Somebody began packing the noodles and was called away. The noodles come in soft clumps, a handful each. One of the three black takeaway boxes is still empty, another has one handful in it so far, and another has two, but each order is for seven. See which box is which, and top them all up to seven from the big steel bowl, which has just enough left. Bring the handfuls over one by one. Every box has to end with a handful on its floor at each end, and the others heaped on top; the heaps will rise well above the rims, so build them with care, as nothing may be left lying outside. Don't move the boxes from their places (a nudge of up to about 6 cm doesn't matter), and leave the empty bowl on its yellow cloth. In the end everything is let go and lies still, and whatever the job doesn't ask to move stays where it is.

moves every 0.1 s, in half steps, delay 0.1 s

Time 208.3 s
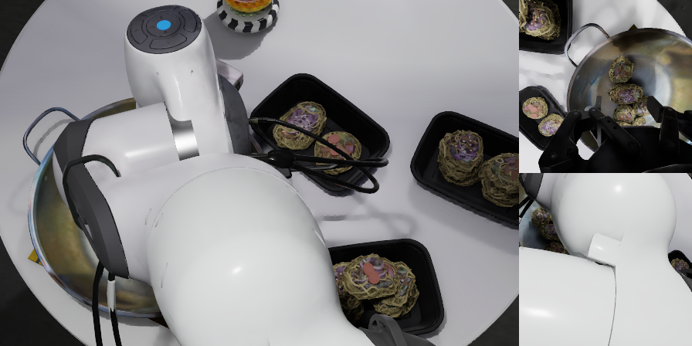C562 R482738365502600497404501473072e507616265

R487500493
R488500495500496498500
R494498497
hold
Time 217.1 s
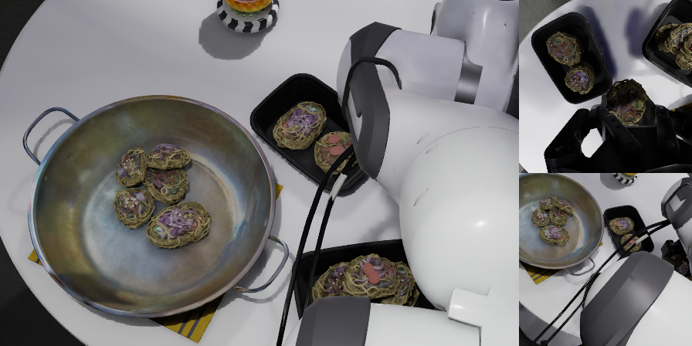C562 R560738385501600502421502438056e533626276

R551500517500498502490
R554502519
R564504524502498502490
R560512522
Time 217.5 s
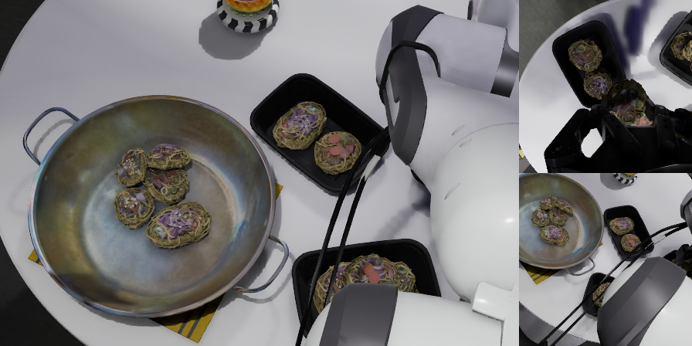C562 R572738388500600503422502437056e537631279

R542522520
R538528518
R529536515
R523538510
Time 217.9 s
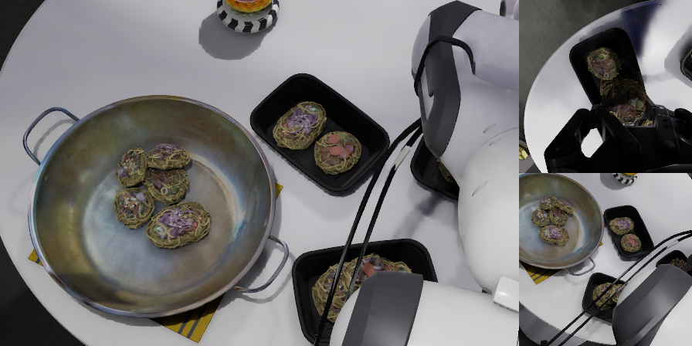C562 R582743391500600503422502437056e541638283

R513538509
R509534507
R506522505
R502518504
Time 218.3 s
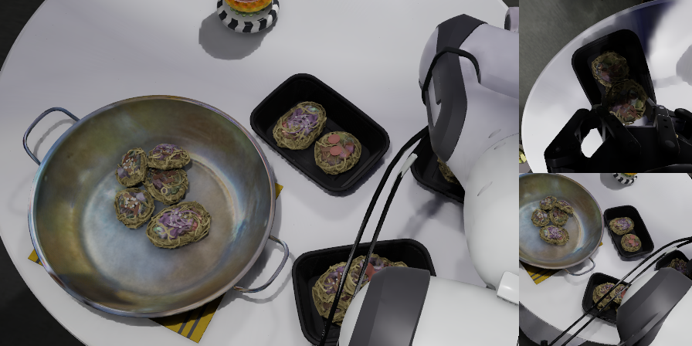C562 R584750392500600503422502437056e543643286

R500516504
R500522504
R502516504
R500512504
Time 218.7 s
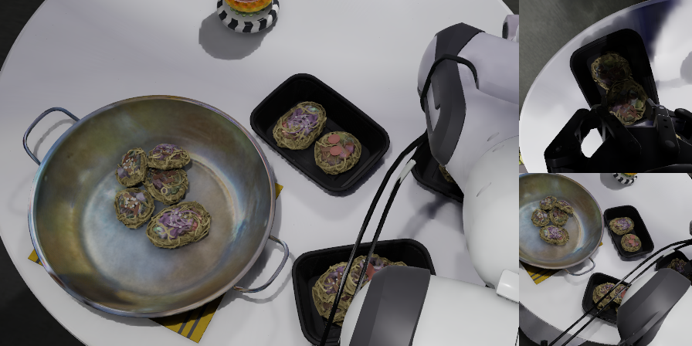C562 R585754392500600503422502437056e544644286

R500512504
R500516504
R500516504
R500508504
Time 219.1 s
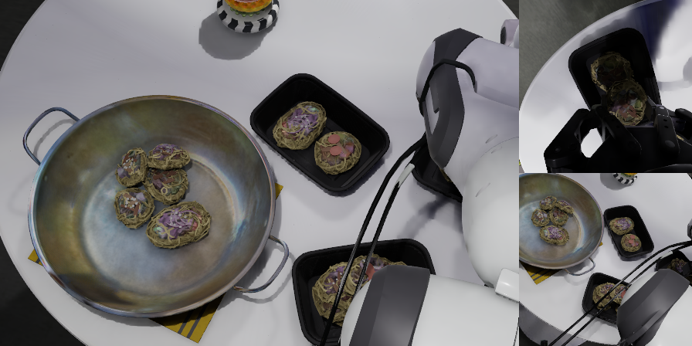C562 R585756392500600503422502437057e544646287

R500504504
hold
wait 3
R500500502500498500514
R500500500500498500513
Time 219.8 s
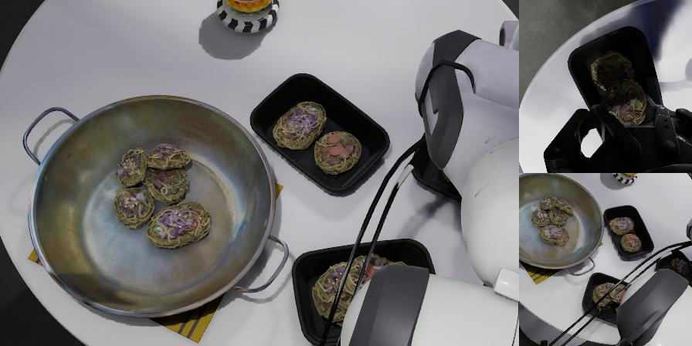C562 R584757393500600503423502437058e544646287

R500500500500500500513
R500500500500500500508
R500480498
R500462498
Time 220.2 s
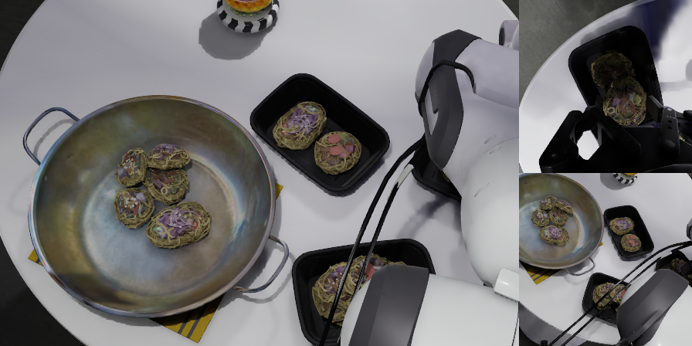C562 R585756393500600503423502436071e544646287

R494432497
R488420495
R452428497500510500500
R418444498498520500500
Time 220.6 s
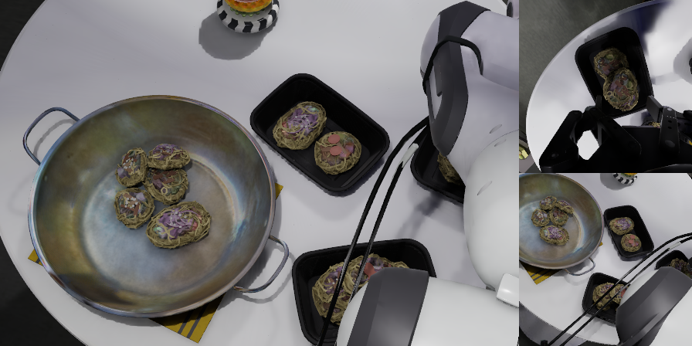C562 R583743393500600504422502438071e542640284

R405478501498520500500
R424496501498520500500
R442506499500520500500
R462502500500512500500
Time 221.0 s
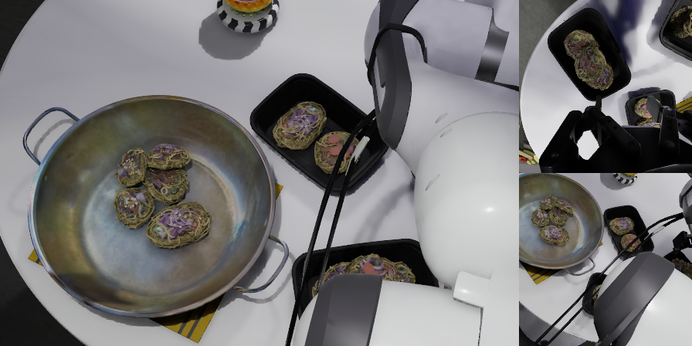C562 R565738394499600503413501450071e534634283

R452496501500512500500
R446500501498520500500
R428502499498522500500
R450500499500514498500
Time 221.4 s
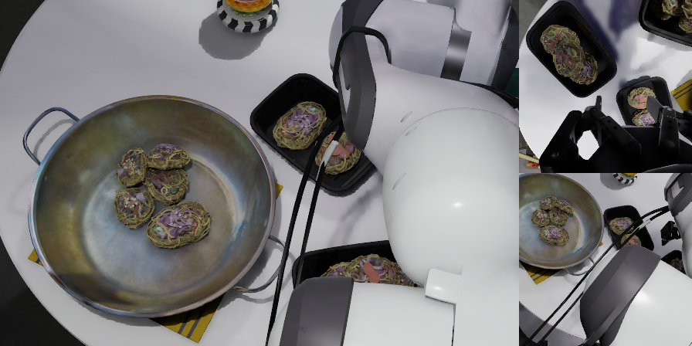C562 R554738395499600502408500461071e530633282

R458498500500514500500
R452500499500522500500
R423502503498524500500
R450500501500514498500
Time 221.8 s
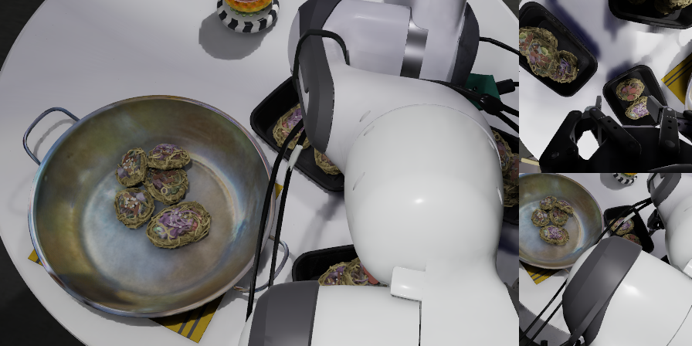C562 R542738395499600502403500475071e526631282

R464500499500514500500
R458500498500522500500
R426500501498524500500
R421500503498524500500
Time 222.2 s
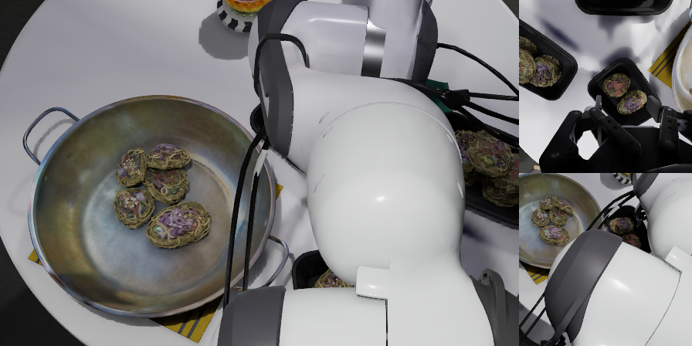C562 R531738396499600502401499488071e521631282

R438500502498526500500
R445500505500524500500
R435500504500522500500
R431500504498522500500
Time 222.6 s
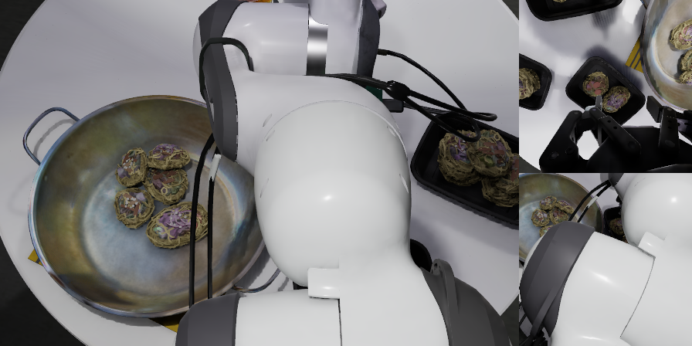C562 R518738397499600502400499505071e515631283

R451502503498518500500
R449502503498518498500
R443502503500520500500
R456500502500512500500
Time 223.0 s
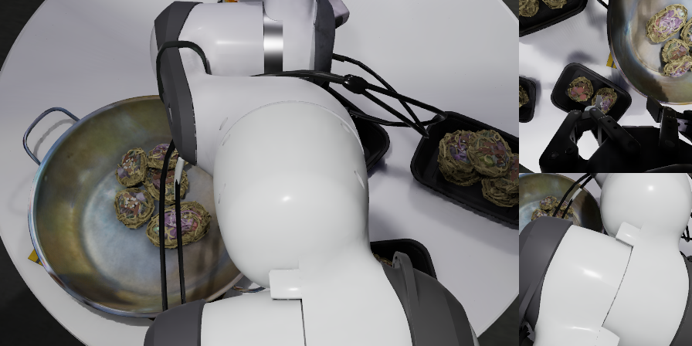C562 R504738397499600501402499521071e510633283

R460500502498512500500
R461500504498516500500
R439500504498516500500
R438502502500514498500
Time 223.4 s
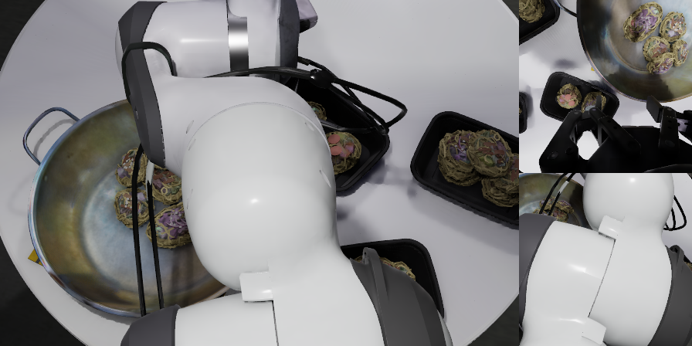C562 R494738398499600501405499532071e506634284

R456502502500512498500
R461500504500510500500
R459500504498510500500
R464500503498508500500
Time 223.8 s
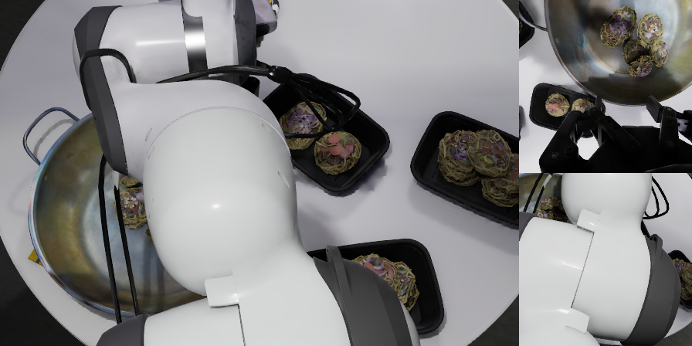C562 R483738399500600501408499540071e501636284

R478500502
R486500501500504500500
R486500501
R480500500
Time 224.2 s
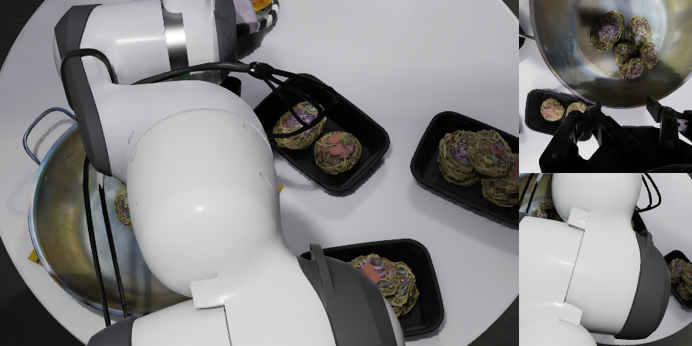C562 R478738399499600500410499543071e499638285

R486500501500502500500
R492500501
R492500501500504500500
R484500500
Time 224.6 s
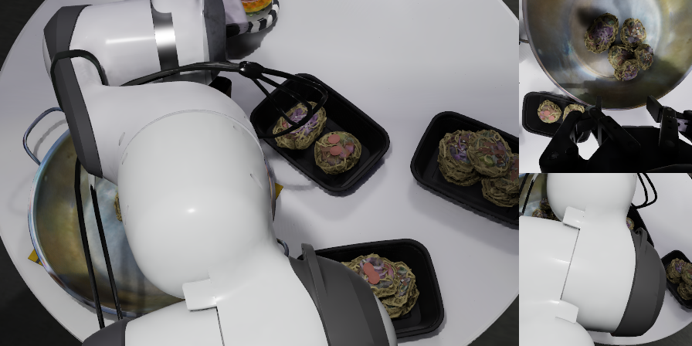C562 R476738399499600501411499545071e498639285

R484502500
R492500499
hold
hold
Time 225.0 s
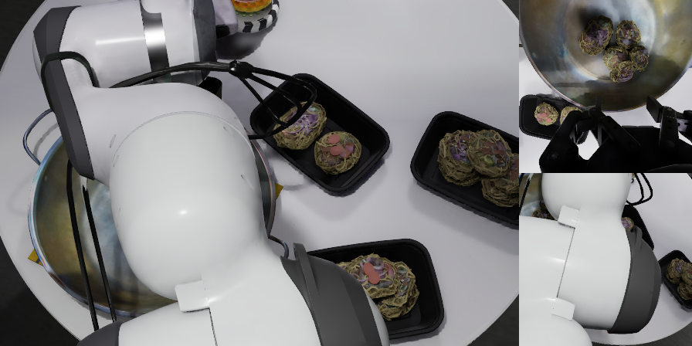C562 R473738399499600501411499545071e497640285

hold
R488510495500486496517
R474522494501470494517
R467528493503464494514
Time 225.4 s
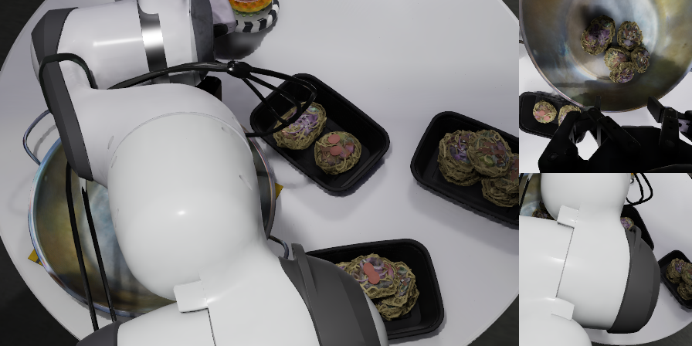C562 R472739399501600501408500539078e497640285

R474526498503464494505
R484518496503464494500
R480516496503464494500
R478518496503462492500
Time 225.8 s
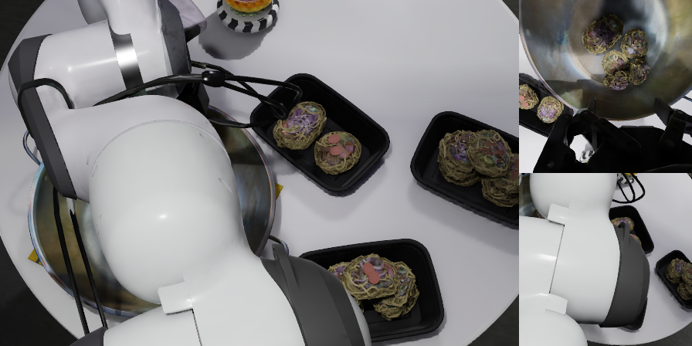C562 R466744398504600502401504513088e494642286

R482518496501462492500
R484516496501464494500
R484516498501464494500
R482516496501464492500
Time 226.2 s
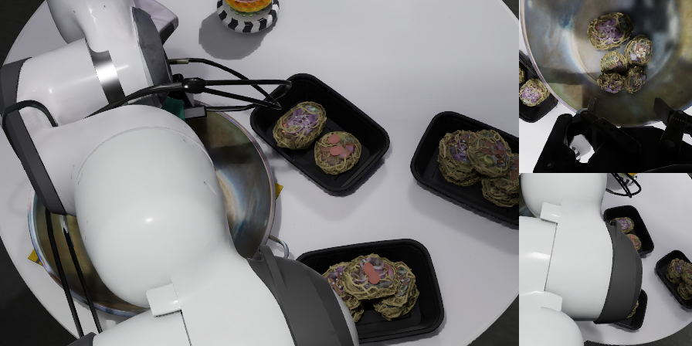C562 R462747397508600505402509485088e493643285

R480518496501464492500
R482516496499464492500
R484516496499464492500
R482516498499464492500
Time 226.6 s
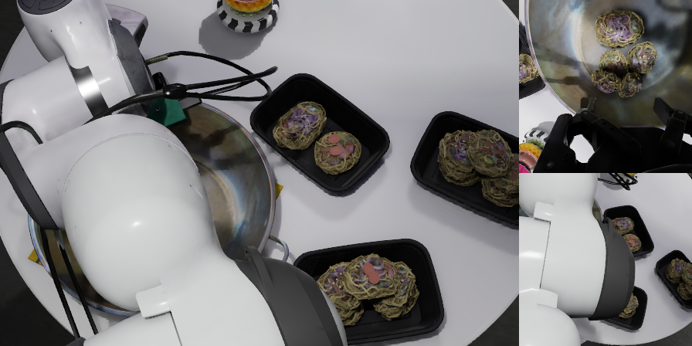C562 R459750395513599507410514459088e491644286

R480516498499464492500
R482520498497464492500
R484522500497464492500
R484526500497466492500
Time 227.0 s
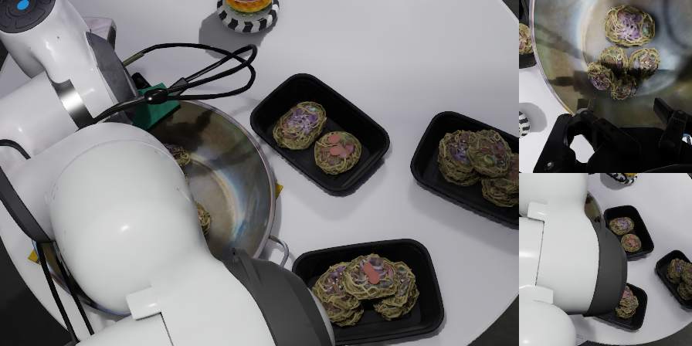C562 R455754395517598509425518436088e489646286

R484528500497466492500
R488536501499468494500
R494542503499472494500
R502542504498484496500
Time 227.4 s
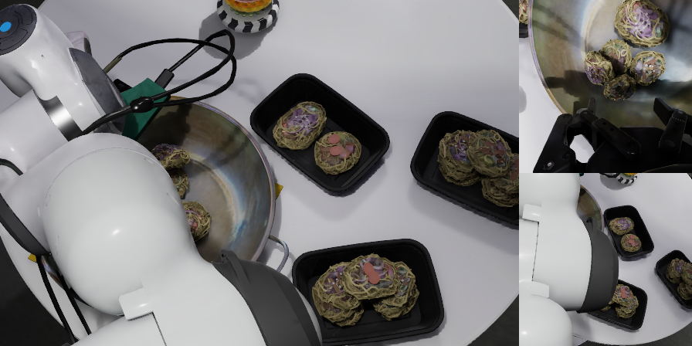C562 R452760394520597511444520420088e487650287

R503536506
R501518506
R502516504
R502516504
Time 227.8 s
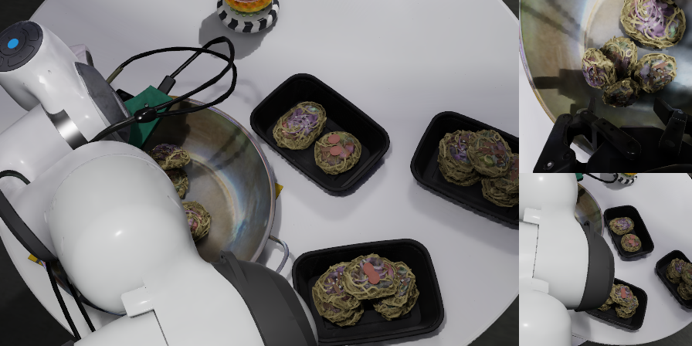C562 R453767395521597511447520417088e487655289

R502522504
R504516504
R502510504
R502510504
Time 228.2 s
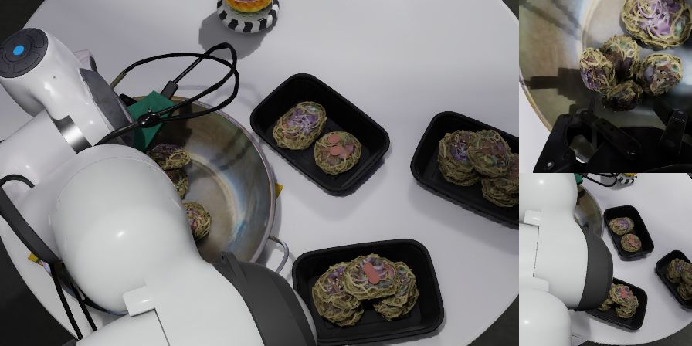C562 R454770395521597511447520417088e487657290

R502516504
R504516504
R502508504
hold
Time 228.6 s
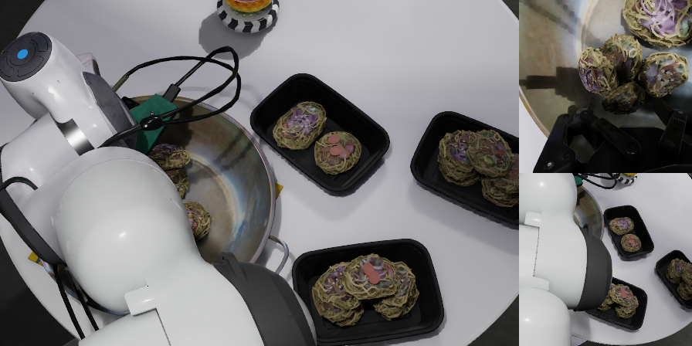C562 R454773396521597511447520417088e487658290

hold
hold
R500502500502500500460
R498500500502500500460
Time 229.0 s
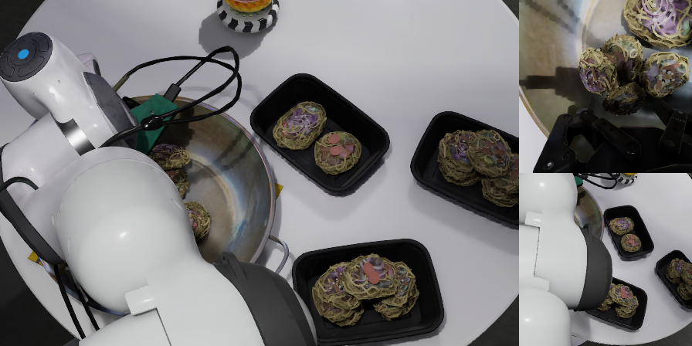C562 R454773396521597511448521417086e487658290

R500500498500500500460
R500498498500500500460
R500498498500500500460
R500500498500500500460
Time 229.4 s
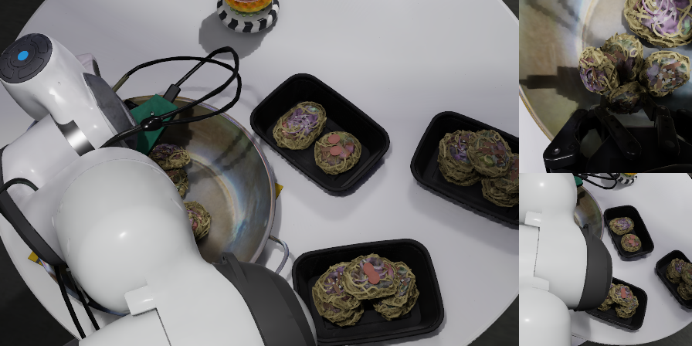C562 R454773396521597512448521417058e487658290

R500498500500500500460
R498496500500500500460
R498486500500500500460
R496476498
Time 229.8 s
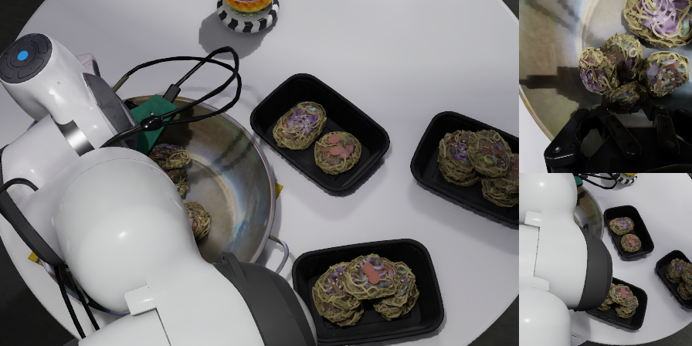C562 R454772396521597512448521417056e487658290

R496464496
R494458495
R494446495500502504490
R492434495499504508490
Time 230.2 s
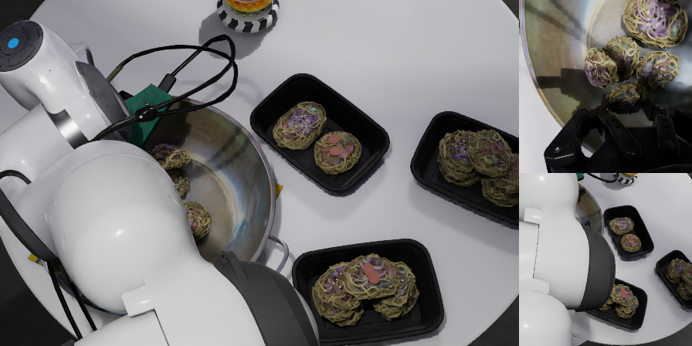C562 R453765396521597512447521418056e488653288

R510416499496510516490
R526406502496512522490
R545406510496512524490
R547412511496512520490
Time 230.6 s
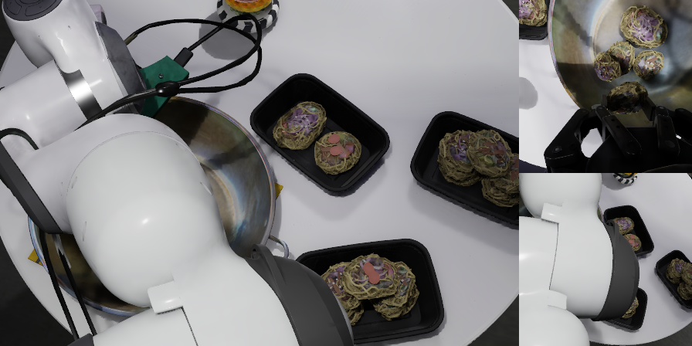C562 R457747397510599510439514422056e493643286

R522454504497506512490
R500488500
R488512497
R496504504
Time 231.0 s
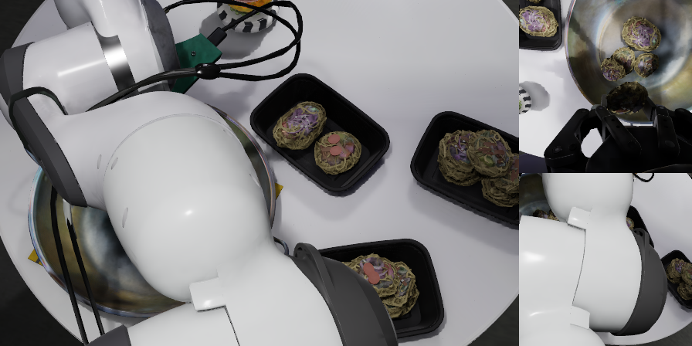C562 R461738397503600507435508424056e499637284

R504496504
R500496502
hold
hold
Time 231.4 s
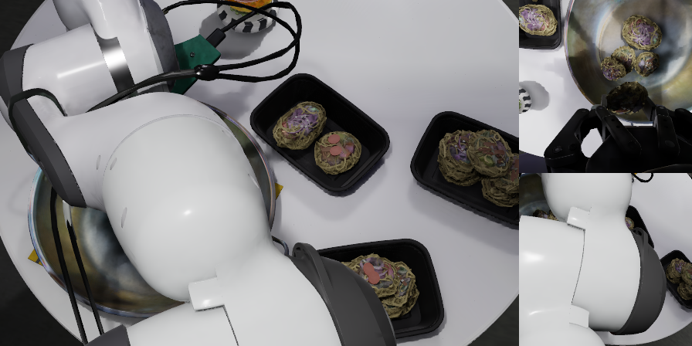C562 R461738397503600508435508424056e499638284

hold
hold
R529504509500502502490
R557508517502506504490
R564510520503506506490
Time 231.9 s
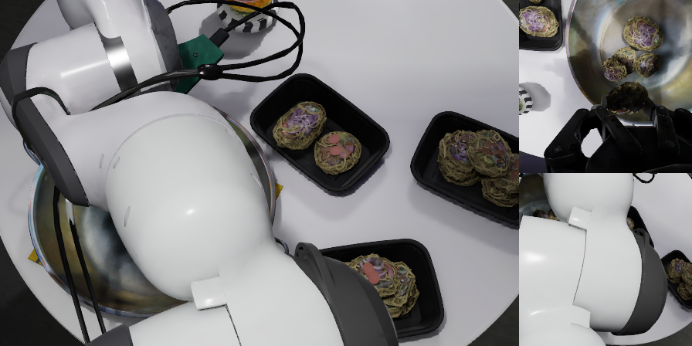C562 R464739398503600508434508425056e500638285

R557510517503506508490
R551506515503508510490
R564506520503508512490
R545506512503504508490
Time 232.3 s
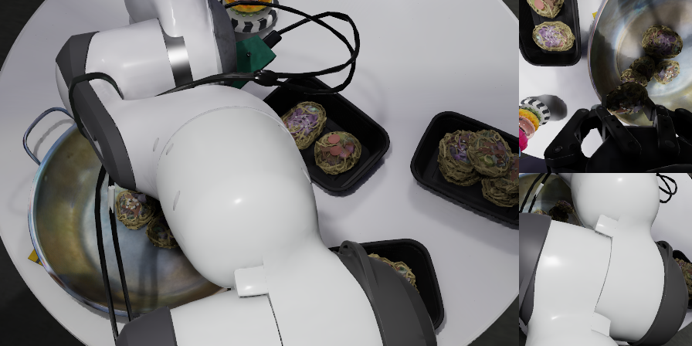C562 R478741403498599510430505429056e506637286

R535508509503506508490
R539506514503510510490
R563508518503510512490
R570508521505508513490
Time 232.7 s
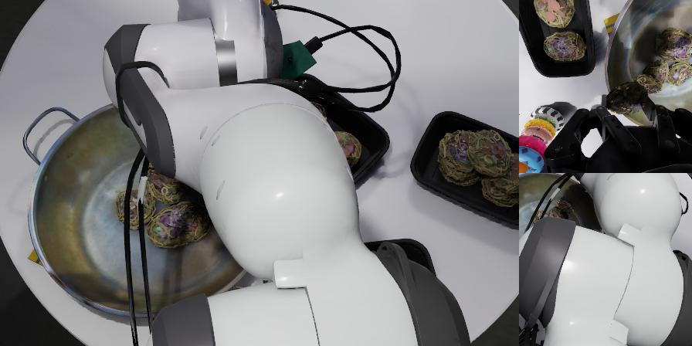C562 R488742406492599512425502434056e512637287

R554510521505510513490
R539508514503508510490
R547508516501508510490
R552508521503508510490
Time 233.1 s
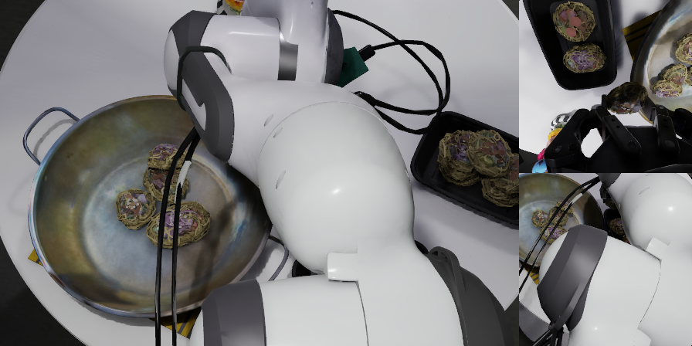C562 R500744409485598515421497439056e519639288

R539506516503504508490
R535514513501504508490
R531516515501506508490
R542532518501508508490
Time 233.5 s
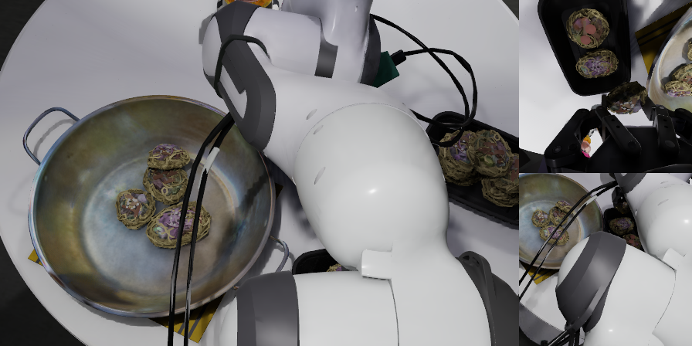C562 R509746412481597516418494442056e524642289

R541540516501506506490
R517540514
R507538511502500504490
R507538507
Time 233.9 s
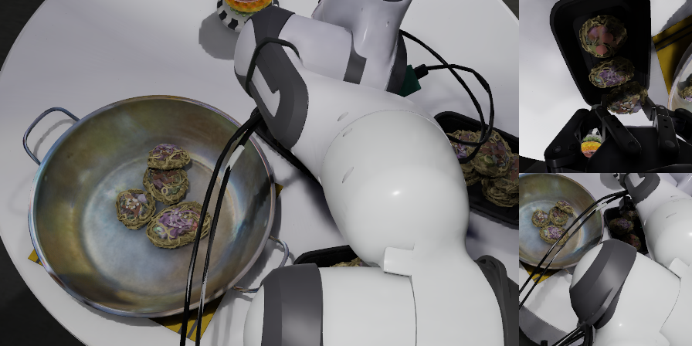C562 R516754415478596517417491445056e527648292

R507536507
R499522506
R493516505
R498514504
